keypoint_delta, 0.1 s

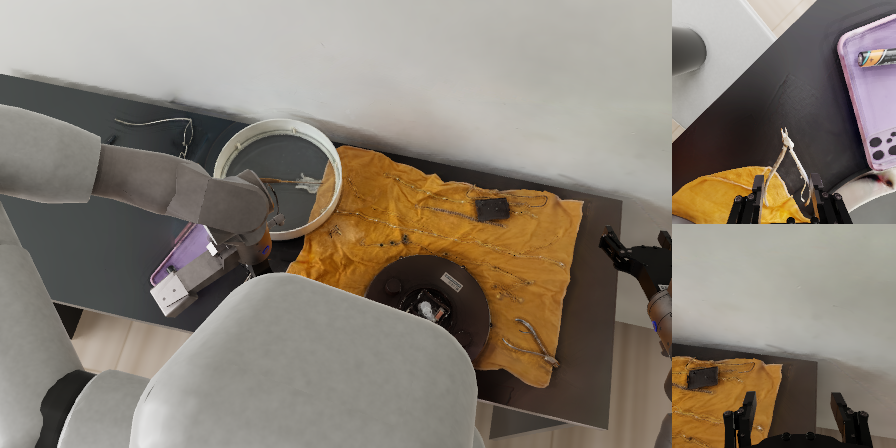R 427 844 310, 7 57 82, 100 0 -9, 70. L -120 965 286, -1 100 -1, -59 0 81, 44. Camera 1023, 0 93 36, 100 0 0

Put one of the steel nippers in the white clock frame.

R500500500 L500492502527499466475500537
